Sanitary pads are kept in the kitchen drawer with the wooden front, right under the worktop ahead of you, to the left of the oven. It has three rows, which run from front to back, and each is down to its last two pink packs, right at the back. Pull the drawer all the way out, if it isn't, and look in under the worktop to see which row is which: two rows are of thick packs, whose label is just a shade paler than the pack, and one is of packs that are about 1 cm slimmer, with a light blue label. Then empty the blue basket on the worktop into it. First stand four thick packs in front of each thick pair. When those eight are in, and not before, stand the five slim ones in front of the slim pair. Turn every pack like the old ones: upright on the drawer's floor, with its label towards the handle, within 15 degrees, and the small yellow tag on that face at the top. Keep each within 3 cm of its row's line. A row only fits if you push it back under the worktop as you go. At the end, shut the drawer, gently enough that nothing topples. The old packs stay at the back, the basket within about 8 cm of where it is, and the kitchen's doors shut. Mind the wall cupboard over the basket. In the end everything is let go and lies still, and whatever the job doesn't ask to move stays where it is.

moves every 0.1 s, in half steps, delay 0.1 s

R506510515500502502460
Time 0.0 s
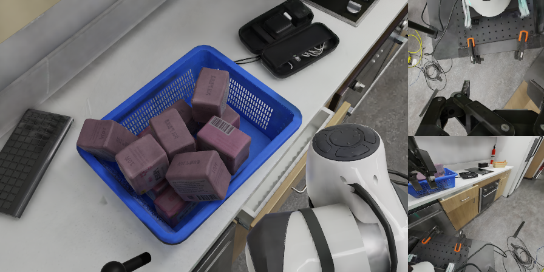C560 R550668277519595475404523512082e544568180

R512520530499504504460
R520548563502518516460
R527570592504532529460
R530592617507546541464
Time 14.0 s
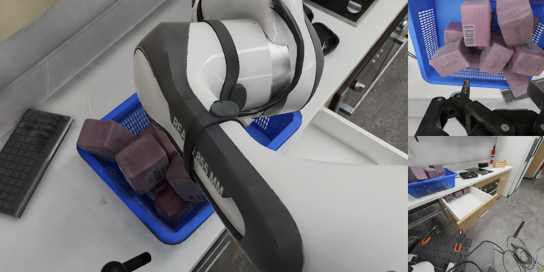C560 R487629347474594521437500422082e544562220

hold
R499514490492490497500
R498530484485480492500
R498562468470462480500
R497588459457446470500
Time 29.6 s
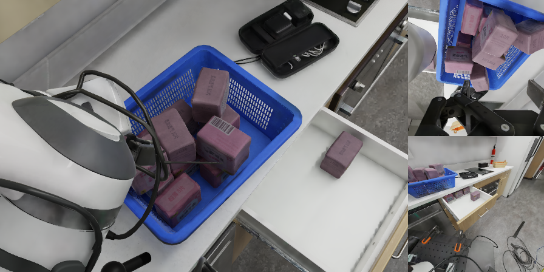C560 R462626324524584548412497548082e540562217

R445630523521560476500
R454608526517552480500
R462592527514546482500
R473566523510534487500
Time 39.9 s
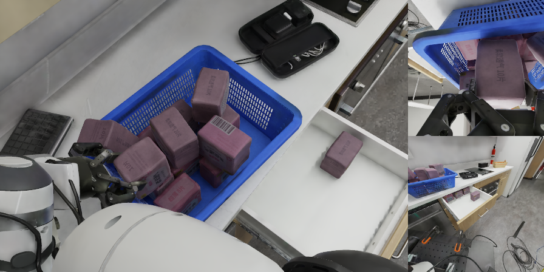C560 R458658326556571542440499580065e520573240

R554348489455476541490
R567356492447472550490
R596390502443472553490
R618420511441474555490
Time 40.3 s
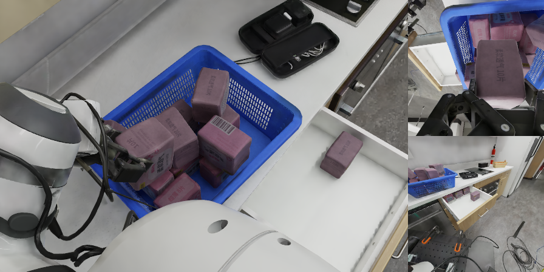C560 R465636324540588527434507575065e531566231

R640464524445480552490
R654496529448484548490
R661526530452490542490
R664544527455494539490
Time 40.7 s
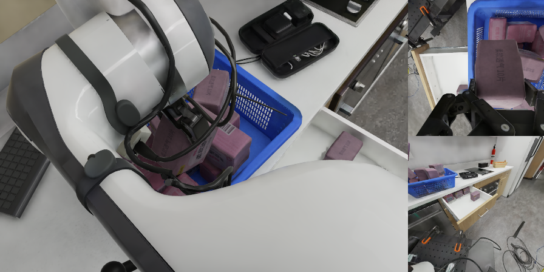C560 R487628329515599501427510567065e540563227

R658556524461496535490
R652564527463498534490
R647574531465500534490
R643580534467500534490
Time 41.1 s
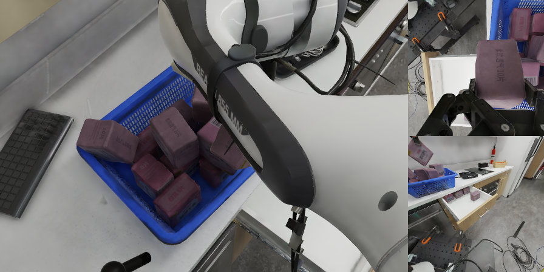C560 R511634334501598483425512565065e544564231

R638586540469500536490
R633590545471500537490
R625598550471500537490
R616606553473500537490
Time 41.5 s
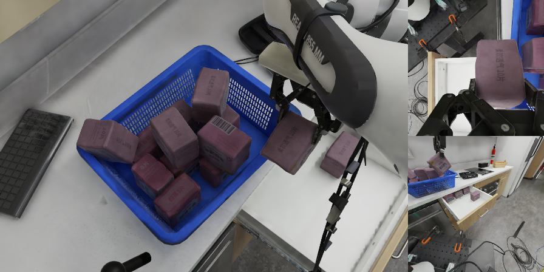C560 R537650338484592465424511563065e549569245

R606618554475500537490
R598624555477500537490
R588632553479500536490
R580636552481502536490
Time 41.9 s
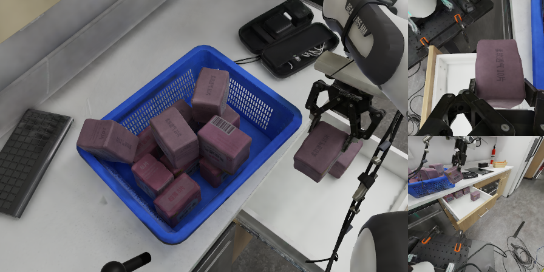C560 R554669343470583453422508563065e555580263

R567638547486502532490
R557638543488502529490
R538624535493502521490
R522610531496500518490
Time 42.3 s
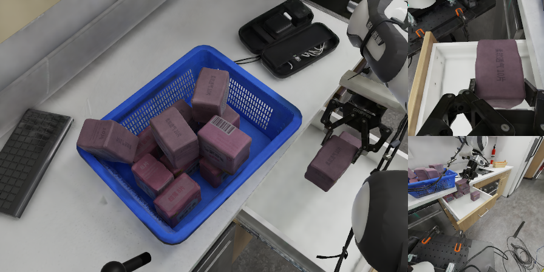C560 R564688347461575446422504563065e562595277

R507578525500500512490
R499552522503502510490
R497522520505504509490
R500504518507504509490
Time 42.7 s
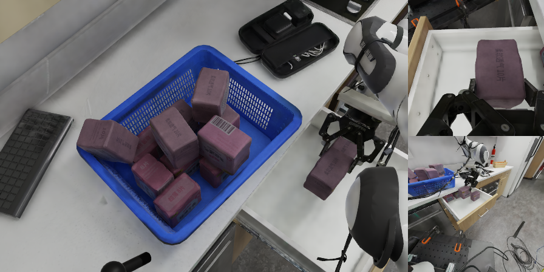C560 R567706348459570442421504561065e566608285

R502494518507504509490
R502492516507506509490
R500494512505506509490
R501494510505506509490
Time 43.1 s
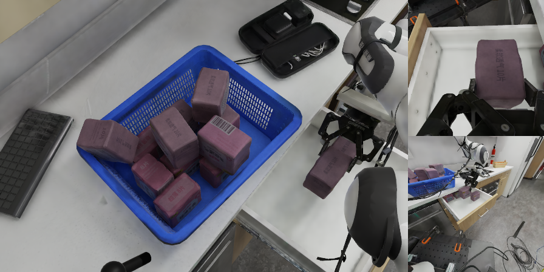C560 R567706350459571443421503561065e566610285

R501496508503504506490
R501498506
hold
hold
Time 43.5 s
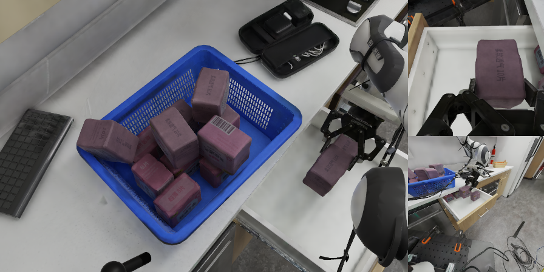C560 R568705351455570445422500563065e568610285

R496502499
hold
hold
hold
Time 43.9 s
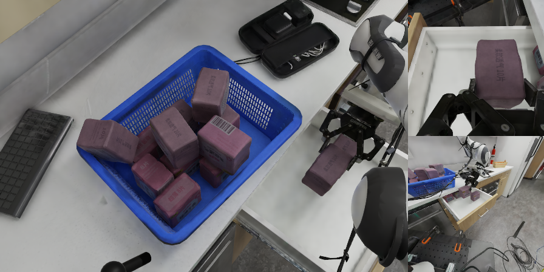C560 R567705351455570445422499563065e568611285

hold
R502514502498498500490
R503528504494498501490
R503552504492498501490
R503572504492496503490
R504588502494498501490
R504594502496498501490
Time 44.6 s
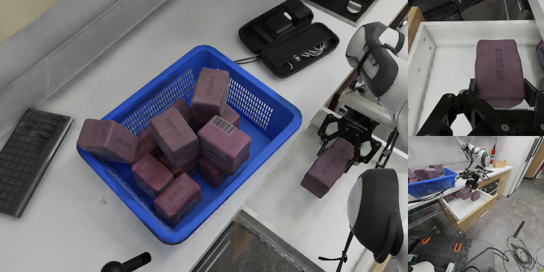C560 R567713351455569443422500562065e568616287

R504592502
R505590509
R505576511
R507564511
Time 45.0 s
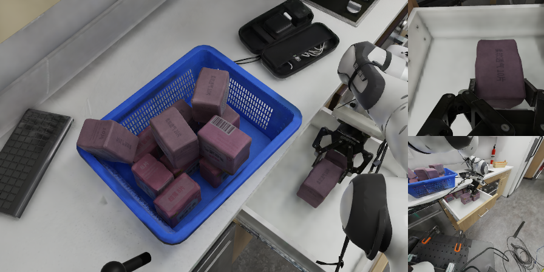C560 R567726350455567441421502562065e569626290

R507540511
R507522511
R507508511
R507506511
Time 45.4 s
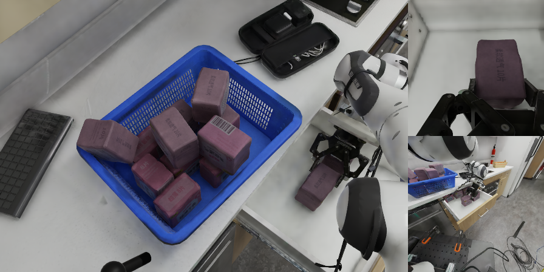C560 R567732351455567441421502562065e569631291

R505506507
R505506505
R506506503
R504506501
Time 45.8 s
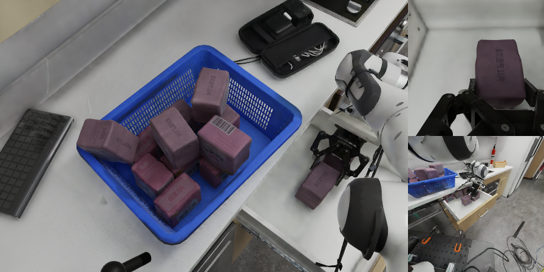C560 R567732352454567442422501562065e570631291

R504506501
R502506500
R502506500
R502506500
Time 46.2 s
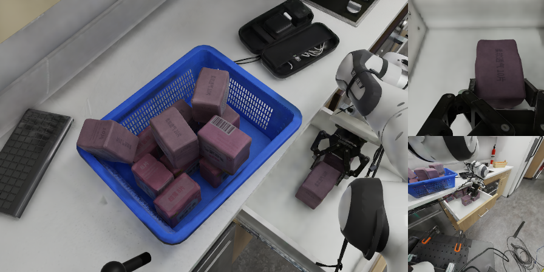C560 R567732352454567442422500562065e570631290

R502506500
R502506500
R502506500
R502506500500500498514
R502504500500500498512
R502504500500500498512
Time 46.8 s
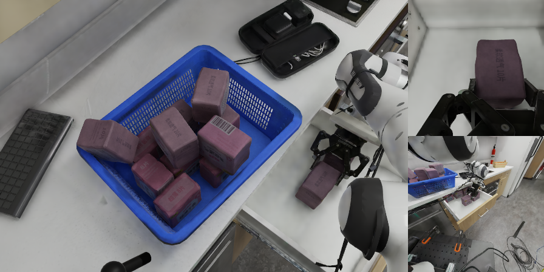C560 R567732352455568442421500562067e570632291

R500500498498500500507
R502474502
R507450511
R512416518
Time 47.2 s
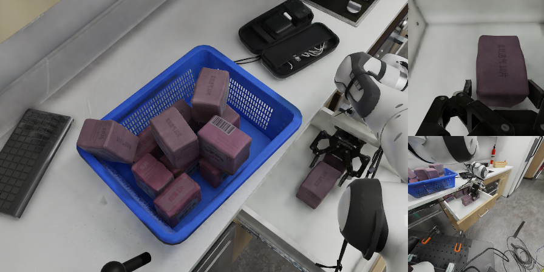C560 R568734353455569443421501562077e570632291

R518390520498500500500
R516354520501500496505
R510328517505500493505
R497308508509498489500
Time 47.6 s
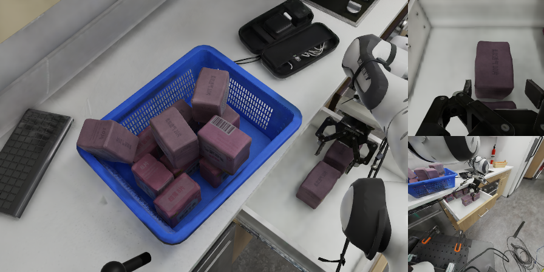C560 R571722358457571445421499561080e571630290

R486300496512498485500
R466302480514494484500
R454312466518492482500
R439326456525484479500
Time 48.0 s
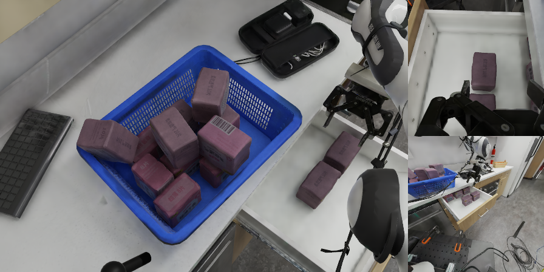C560 R572699363462578451419498559082e569616287

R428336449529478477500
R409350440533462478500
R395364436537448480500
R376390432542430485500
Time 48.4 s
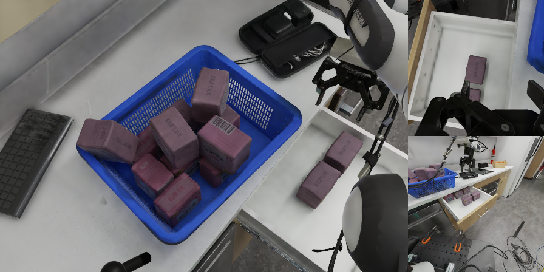C560 R561672364479590462411499546082e558591274

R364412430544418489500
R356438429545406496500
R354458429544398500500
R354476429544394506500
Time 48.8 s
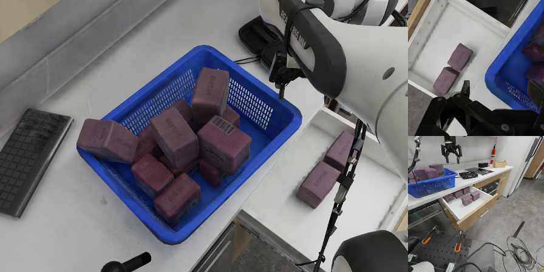C560 R538658362497598481400498506082e548575257

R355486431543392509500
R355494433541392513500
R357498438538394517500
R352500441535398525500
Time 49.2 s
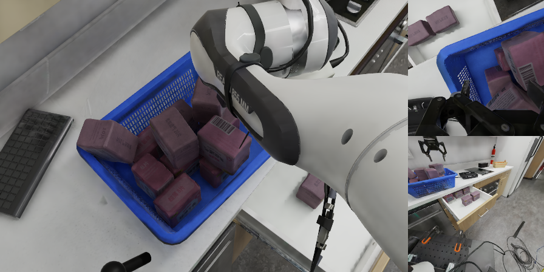C560 R512655358497600502413498451082e544567242

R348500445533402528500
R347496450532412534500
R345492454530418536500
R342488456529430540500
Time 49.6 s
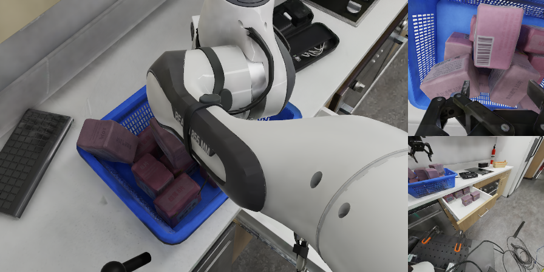C560 R486656354477597513448500414082e541565236

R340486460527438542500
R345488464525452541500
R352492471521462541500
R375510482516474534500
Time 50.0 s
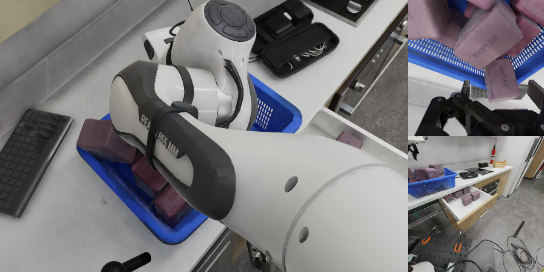C560 R461653349453587515477504403082e539566235

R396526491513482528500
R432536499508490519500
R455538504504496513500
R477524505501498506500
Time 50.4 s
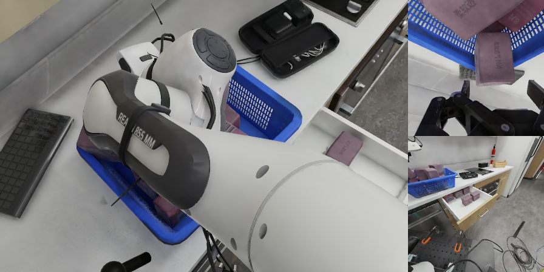C560 R446657347441580515486508401082e536567239

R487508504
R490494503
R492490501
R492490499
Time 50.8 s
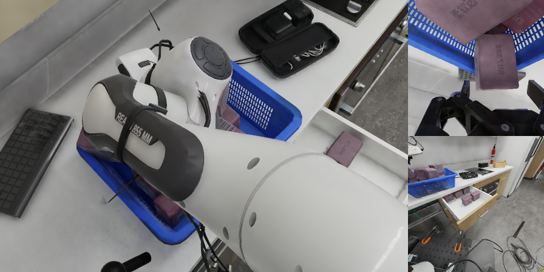C560 R444660348441579515487508401082e535568242

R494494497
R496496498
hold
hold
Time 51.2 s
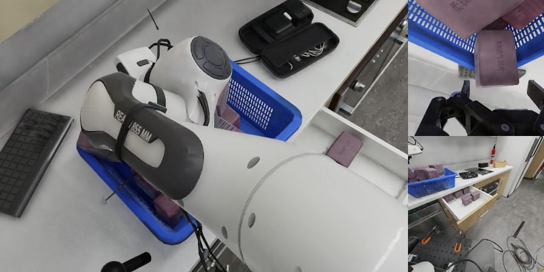C560 R443659348439578515487508401082e535568242

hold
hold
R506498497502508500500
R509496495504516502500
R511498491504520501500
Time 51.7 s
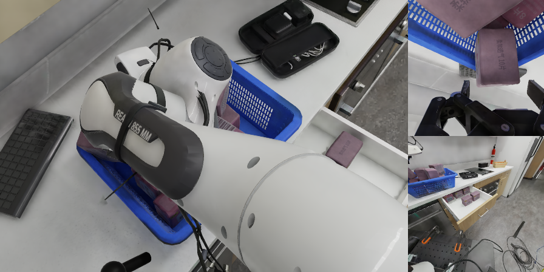C560 R443659348439577516485509402082e535568241

R514504484502522500500
R512510481500516498500
R510516481498512498500
R504526486496508498500
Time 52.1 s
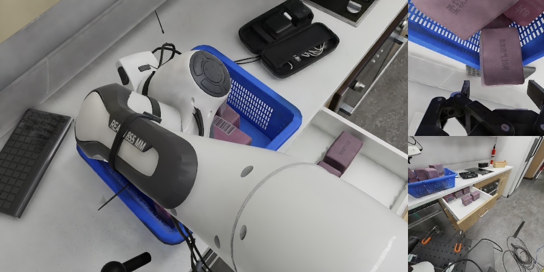C560 R443660349440576523478511403082e535568240

R499536490496504499500
R495544495
R490552501
R488554502
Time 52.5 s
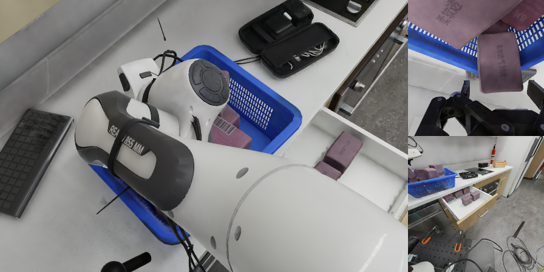C560 R443663348440577523476510404082e534568241

R485550504
R485536504
R487524504
R489510505
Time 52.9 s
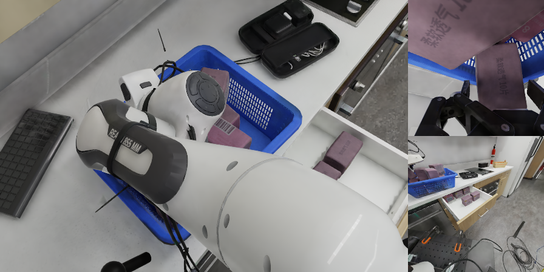C560 R442670348441577523476510404082e533570245

R491504505
R492498503500500500460
R494498501500500500460
R494498501500500500460
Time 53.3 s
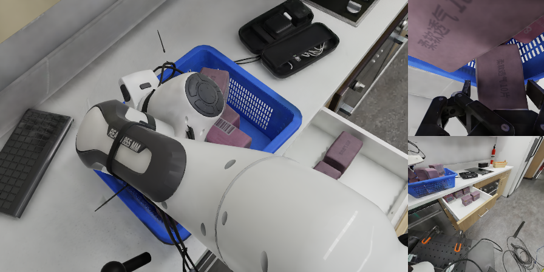C560 R441671349441577523476510404075e532571245

R496498501500500500460
R496480501500500500460
R496460501500500500460
R502426502500500500460
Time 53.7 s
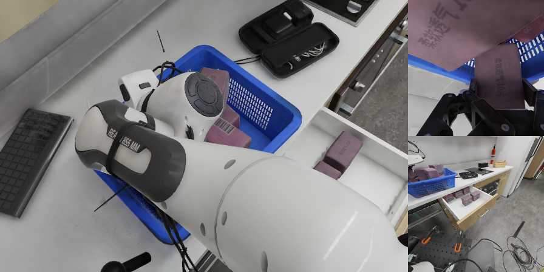C560 R441670349441577523476510404064e533570245

R508398501498500498460
R534374498495500495490
R561364496491502491490
R607378495486502484490
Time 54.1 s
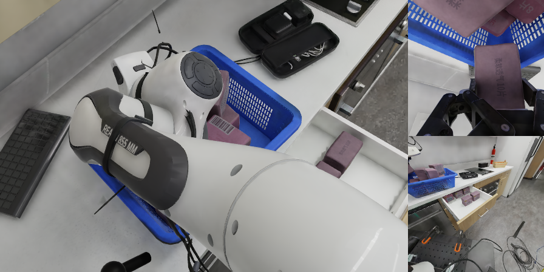C560 R442657351441577525476512404063e534568241

R642394496482504480490
R671422499479508475490
R683442501477512471490
R689462502476522469490
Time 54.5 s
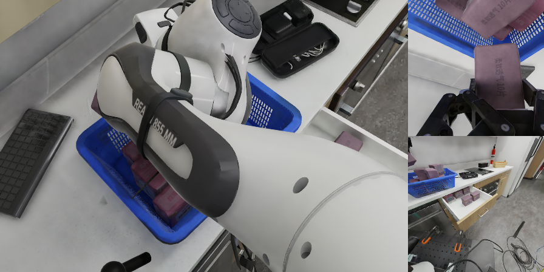C560 R460641353447582522475510404063e540565233

R688474499474528466490
R688486499472540466490
R690494498472548464490
R690506498468564464490
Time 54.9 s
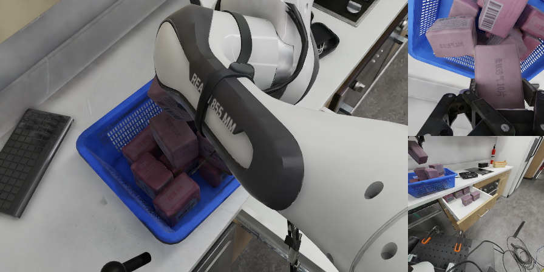C560 R487637356463591519464504407063e544563229

R690514496466574463490
R686526495464586463490
R684534497462594465490
R679546500458600468490
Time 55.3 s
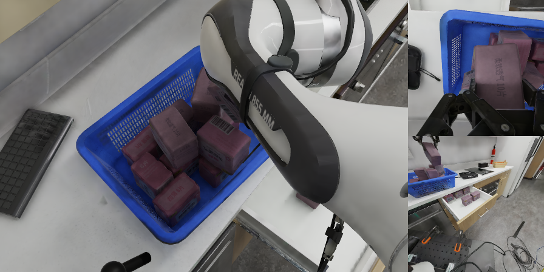C560 R514639356484598514434500425063e546563230

R677558504455604472490
R674570508452604478490
R672576510452604482490
R668584511453600488490
